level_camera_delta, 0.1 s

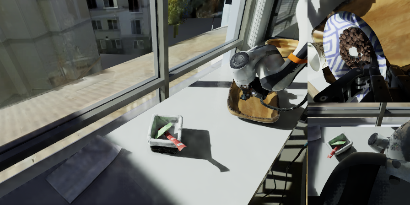R 478 516 799, 50 73 45, -52 68 -52, 12. Camera 641, -3 56 83, 100 5 0

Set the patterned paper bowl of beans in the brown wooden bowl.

R516559531503501502500
